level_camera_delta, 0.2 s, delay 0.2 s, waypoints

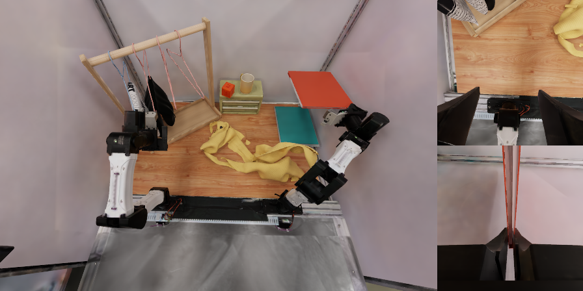R 592 584 550, 2 12 99, 1 -99 12, 7. L -282 655 393, 1 80 60, 100 0 -3, 87. Camera 954, -1 86 51, 100 1 0

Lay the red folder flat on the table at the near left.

R436463487497491505493 L500500499500501498501
